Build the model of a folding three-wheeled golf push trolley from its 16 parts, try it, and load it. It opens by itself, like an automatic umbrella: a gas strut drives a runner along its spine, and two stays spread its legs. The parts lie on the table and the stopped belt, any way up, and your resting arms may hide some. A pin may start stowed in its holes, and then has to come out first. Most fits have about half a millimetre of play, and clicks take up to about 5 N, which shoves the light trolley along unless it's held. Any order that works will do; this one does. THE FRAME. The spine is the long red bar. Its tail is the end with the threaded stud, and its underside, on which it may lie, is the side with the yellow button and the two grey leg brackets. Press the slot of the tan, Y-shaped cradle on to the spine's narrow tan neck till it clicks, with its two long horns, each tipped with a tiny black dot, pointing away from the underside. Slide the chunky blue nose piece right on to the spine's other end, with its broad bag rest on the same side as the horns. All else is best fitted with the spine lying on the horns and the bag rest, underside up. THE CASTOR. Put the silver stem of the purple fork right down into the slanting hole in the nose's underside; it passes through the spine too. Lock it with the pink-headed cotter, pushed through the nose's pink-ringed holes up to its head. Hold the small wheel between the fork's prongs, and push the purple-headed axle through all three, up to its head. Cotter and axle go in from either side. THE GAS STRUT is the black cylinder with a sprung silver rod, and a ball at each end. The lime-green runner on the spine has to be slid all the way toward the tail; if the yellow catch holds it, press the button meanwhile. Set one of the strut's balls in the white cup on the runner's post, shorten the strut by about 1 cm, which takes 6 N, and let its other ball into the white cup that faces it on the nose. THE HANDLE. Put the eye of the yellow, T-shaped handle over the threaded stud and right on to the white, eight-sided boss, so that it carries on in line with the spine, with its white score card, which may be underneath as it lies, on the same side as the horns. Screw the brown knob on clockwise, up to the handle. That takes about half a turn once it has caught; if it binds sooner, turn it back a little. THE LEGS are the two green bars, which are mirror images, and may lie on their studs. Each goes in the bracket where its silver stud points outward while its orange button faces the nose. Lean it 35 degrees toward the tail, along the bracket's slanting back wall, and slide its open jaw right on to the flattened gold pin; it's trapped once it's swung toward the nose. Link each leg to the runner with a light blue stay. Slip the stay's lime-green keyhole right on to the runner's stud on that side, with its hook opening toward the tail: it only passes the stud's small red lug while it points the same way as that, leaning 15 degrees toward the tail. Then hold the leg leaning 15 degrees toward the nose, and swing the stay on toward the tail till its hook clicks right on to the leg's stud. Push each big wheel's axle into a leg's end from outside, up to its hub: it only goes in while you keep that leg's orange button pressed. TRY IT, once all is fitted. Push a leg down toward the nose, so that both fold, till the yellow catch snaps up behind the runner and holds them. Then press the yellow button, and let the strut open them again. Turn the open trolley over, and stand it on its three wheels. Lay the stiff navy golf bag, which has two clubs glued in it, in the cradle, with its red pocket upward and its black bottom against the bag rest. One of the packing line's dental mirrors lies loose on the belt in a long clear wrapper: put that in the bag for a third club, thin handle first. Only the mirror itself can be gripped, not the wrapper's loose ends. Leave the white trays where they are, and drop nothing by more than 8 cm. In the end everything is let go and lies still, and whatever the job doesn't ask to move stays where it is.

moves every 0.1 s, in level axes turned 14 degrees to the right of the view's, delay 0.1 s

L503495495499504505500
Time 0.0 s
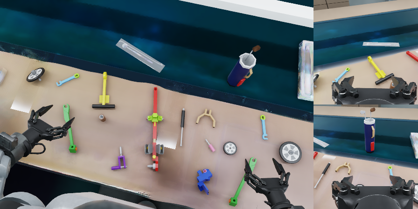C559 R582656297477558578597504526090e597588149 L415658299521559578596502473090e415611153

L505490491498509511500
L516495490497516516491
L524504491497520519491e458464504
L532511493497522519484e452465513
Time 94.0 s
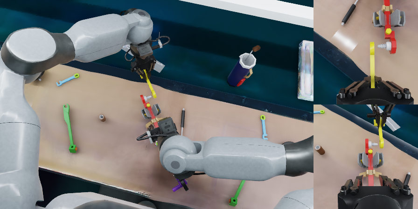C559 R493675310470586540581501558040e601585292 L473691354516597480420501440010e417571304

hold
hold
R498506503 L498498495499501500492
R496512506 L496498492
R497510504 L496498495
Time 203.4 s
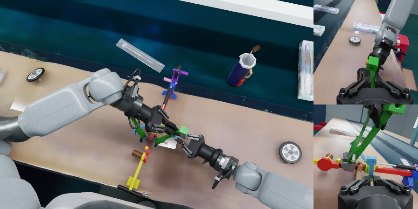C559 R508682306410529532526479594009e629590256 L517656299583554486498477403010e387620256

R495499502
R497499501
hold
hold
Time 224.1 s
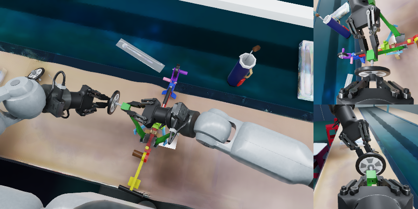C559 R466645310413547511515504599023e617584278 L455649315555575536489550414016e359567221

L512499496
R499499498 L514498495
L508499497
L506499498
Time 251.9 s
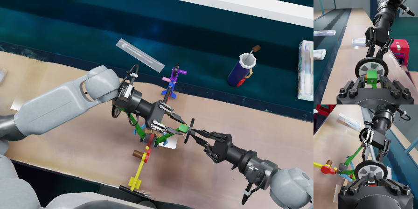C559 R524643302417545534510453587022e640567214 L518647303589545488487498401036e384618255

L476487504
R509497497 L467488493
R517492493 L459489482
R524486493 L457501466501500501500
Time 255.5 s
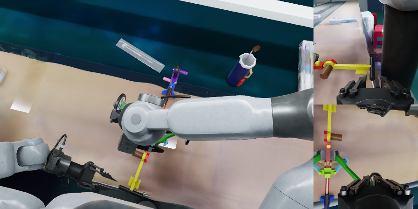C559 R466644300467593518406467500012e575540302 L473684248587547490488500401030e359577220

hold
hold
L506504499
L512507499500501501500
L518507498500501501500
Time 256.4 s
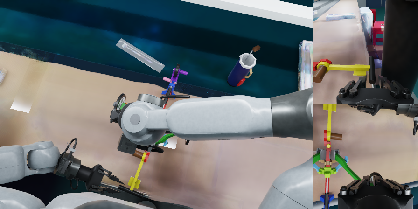C559 R466644301468593519406467499012e575540302 L480689247586550489487500401030e361586219

L505499500501500500477
L502499500500500500486
L502498500500500499493
L502498499500500499493
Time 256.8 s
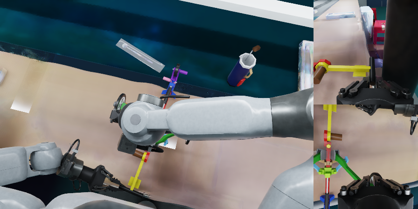C559 R466644300467593519406467499012e575541302 L481690247585551490488501401015e361588219

L502499499500501500493
R502499505 L501499500
R504498510
R506500517
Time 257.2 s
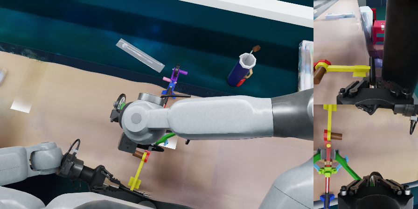C559 R466644301467593518406467499012e576541302 L481690247585551489487501401015e361588219

R507501521
R509505529
R510509534
R508507527
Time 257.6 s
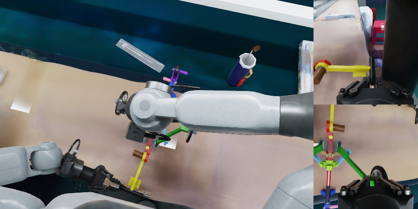C559 R469645309467593518406467498011e579542301 L482690247585551489487501401015e361588219

R509509525
R510512529
R510510525
R512513524
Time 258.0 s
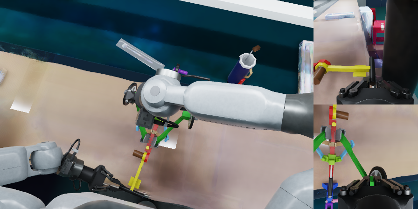C559 R472649319467593518406467499011e582545301 L482689247585551489487501401015e361588219

R513517526
R513515522
R514517520
R515521522
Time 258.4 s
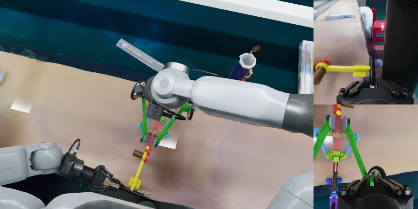C559 R475654326467593518406466499011e584548301 L482689247585551489487501401015e361588219

R515518518
R515520516
R516524516
R516521512
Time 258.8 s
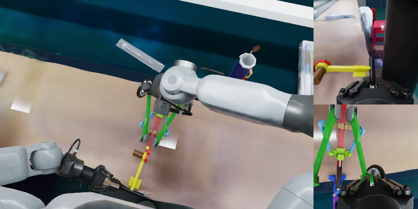C559 R480661333466592519406466498011e586551301 L482689247585551489487501401015e361588219

R514519508
R511518507
R514520506
R510514504
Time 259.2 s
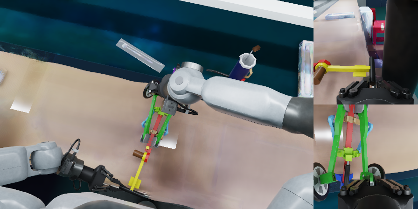C559 R484669336467592519406466499011e588555301 L482689247585551489487501401015e361588219

R508511503
R507510502
R507511501
R506508501
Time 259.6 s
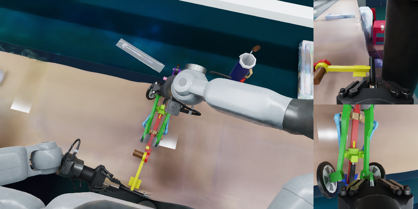C559 R486672337467592519406466499011e589557301 L482689247585551489487501401015e361588219

R507509500
R509510501
R510511501
R512513501
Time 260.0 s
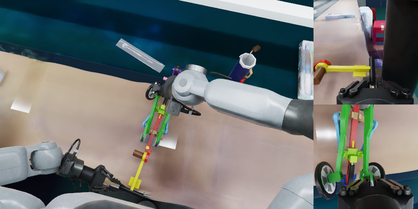C559 R486673337465592519406465498009e589557301 L482689247585551489487501401015e361588219

R513514501
R514514501
R514513501499501497500
R515512500499501497500
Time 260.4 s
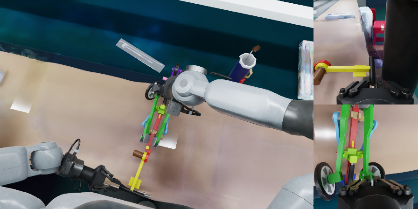C559 R485673337464591519407464498008e589558301 L482689247586551489487501401015e361588219

R515512500500501497500
R515512501500501497500
R515512501499502496500
R515512500499502496500
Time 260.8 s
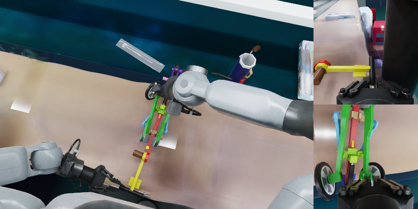C559 R485673337463591519407463497008e589558300 L482689247586551489487501401015e361588219

R515512500499502496500
R515512501499501496500
R515512501499501496500
R515512501500502496500
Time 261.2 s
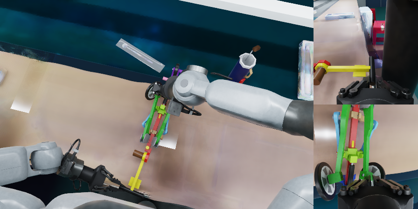C559 R485673337463591519407463498007e589558300 L482689247586551489487501401015e361588219

R514512501500502496500
R515512500499501496500
R515512500499501496500
R515512501499501497500
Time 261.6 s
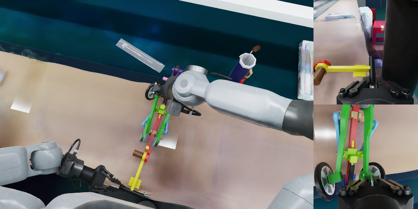C559 R485673337464591519407463498007e589558300 L482689247586551489487501401015e361588219

R515512501500502497500
R515512501500502496500
R515512500499501496500
R515512501499501496500
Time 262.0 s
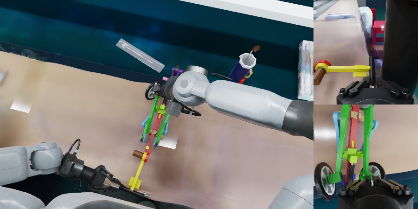C559 R485673337463591519407463498007e589558300 L482689247586551489487501401015e361588219

R515512501499501496500
R515512501499502496500
R515512501500502496500
R510503499499502496500
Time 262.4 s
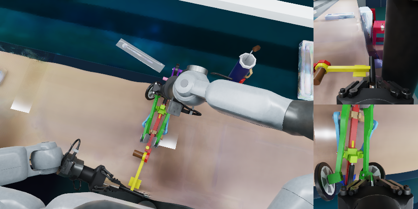C559 R485673337463591519407463498007e589558300 L482689247586551489487501401015e361588219

R505495497499501496500
R500488496500501496500
R492483494
R484477486499499499500
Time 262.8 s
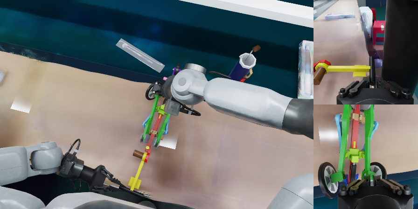C559 R486671337468593519405468501010e588556301 L482689247585551489487501401015e361588219

R484475479498498498500
R492484461496498496500
R500495444495498494500
R508505434493498494500
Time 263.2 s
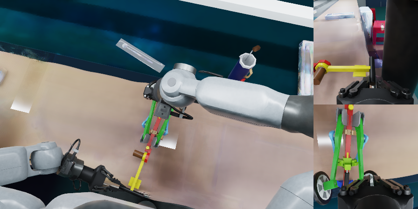C559 R483664326473595515404472502010e585551301 L482689247585551489487501401015e361588219

R511507433493498494500
R513509437494498493500
R512511438493498493500
R509516448494498494500
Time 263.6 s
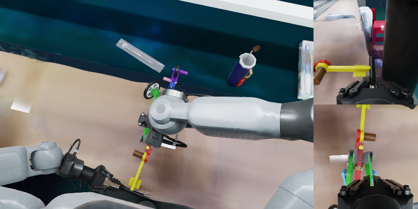C559 R488667301481598506402481504010e583551302 L482689247585551489487501401015e361588219

R507521458495498495500
R505521474496498497500
R503519486498498498500
R501512495
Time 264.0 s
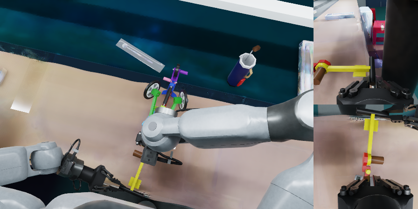C559 R490674288487599500401487503010e579554304 L482689247585551489487501401015e361588219

R500505497
hold
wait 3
R500505500
R501508500
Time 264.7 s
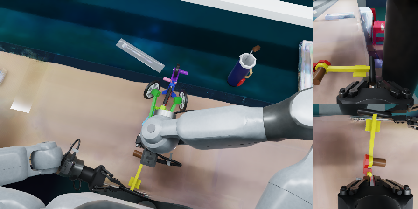C559 R490676287487599500401487502010e577556305 L482689247585551489487501401015e361588219

R501507499
R501506499499501500500
R500506499e503509500
R501505499
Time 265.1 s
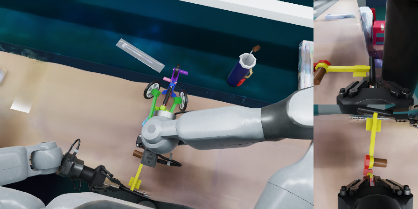C559 R490679287487599500401487503010e577557305 L482689247585551489487501401015e361588219

R501504499
R501505500
R501506500
R501507499
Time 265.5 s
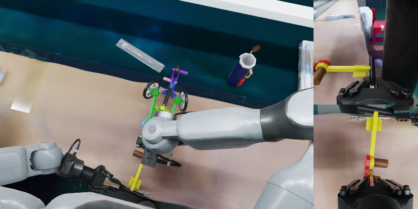C559 R490681287487599499401487503010e578559305 L482689247585551489487501401015e361588219

R501505499
R501504500
R501503501e502505500
R501502500e503505500
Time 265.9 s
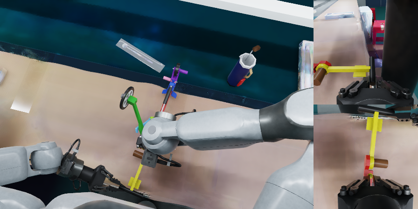C559 R490682286487599499401487503010e577560305 L481690247585551489487500401015e361588219

R501502501
R501502501
R501502501
R501502501
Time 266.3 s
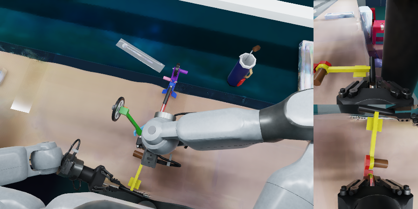C559 R490682286487599499401487503010e578561305 L481690247585551489487500401015e361588219

R501502501
R501502501
R501502501
R501502501
R501502501
R501502501
R501502501
R501491501
R501481501
R497465502 L499501500500500500514
R492455503 L498502499500500501511
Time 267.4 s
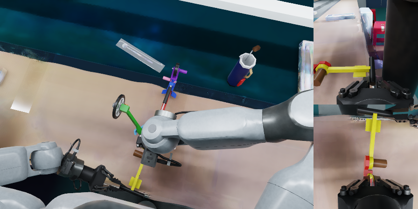C559 R491679287488599499401488503010e579559305 L482689247586550489487501401015e361588219

R479454513507493506500 L498503499500500501507
R470458521513487510500 L498502498
R478469518513481510507 L490497500
R487478516512476509507 L481492501
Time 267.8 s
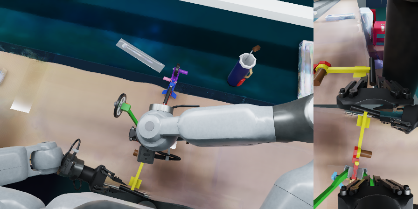C559 R482661292478597507403479488011e581549302 L482688247586550489487501401025e361586219

R497485514510475507508 L476488503
R500487513509475506500 L476486503
R502488513508475506505 L467480511500495501500
R503488512507475506500 L459473518499491503500
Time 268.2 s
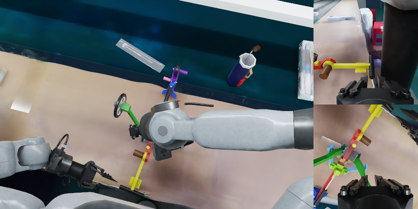C559 R479654296464593509418474449020e589545298 L472683249586550491489501401025e360574221

R504489514507476506500 L454470525499488505500
R504490515507476506500 L456466531500485504500
R504492513506475505500 L456466532499484505500
R503493513505475505500e507493493 L456467534499483506500
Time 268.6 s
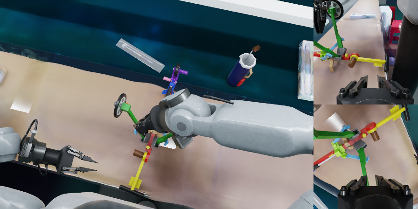C559 R479650300453588502448475418022e597545293 L453670262584555507509500400025e362546225

R499498513503481505500e495487499 L458467535499484505500
R499505515503486503500 L460468534499485504500
R494511508502493501500 L467474532500489504500
R492515503e479492509 L474480529500492503500
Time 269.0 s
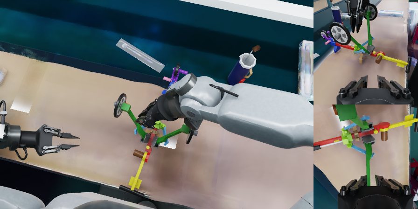C559 R478650305448585493473476407022e597543293 L436656277576560525531499405025e369525226

R494510497e481486506 L484485523500496502500e502496483
R500504499 L489490517e497505480
L495494511
L498499504
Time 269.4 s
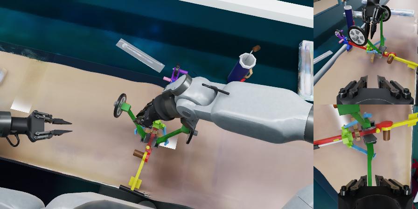C559 R476654304449586493473476407022e592541295 L430650285573562529536500407025e371521221

hold
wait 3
R495509500
R490519499500499501500
R489524496
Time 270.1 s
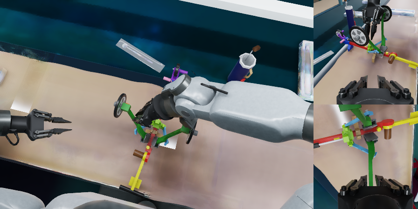C559 R475655305448585494473477406022e590541296 L430650286573562529536500407025e371522221

R490524496499499501500e484510510 Le496507488
R494514497500499501478e489503506 Le496507488
R500507497500499499478
R500501499500500500487
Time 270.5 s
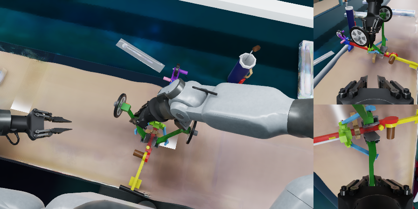C559 R472662304447584493475476406012e586545299 L430650286573561529537500407025e370523218

R501501500500500500491
R501500500500500500491
R501500500500500500491
R501491500
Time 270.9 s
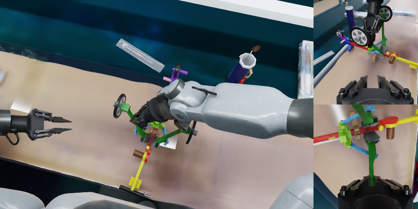C559 R471662304447584492475476406010e586544299 L430650286573562529537500407025e370523218

R501481500
R499467515
R497458529 Le497506491
R499456540e496468489 Le497507489
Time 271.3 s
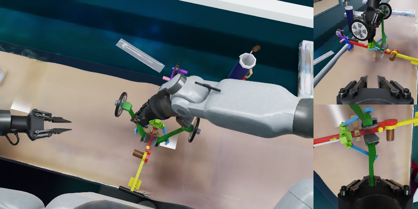C559 R473655306448585490475474407010e587540297 L430650286573562529536500407025e370524218

R500458538e494466488
R503462532495508504491
R504464529488516509491
R507468526485520513491
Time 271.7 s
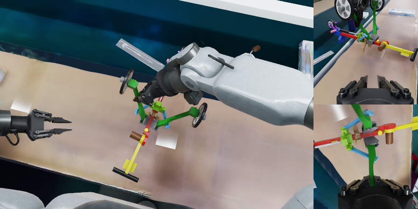C559 R473640318444582490469468410010e588532293 L430650286573561529537500407025e369525216

R508469525485521514491e526501486 Le498506490
R510471520484520515491e526502484 Le497507490
R512473519486520516491
R513475517486520517491
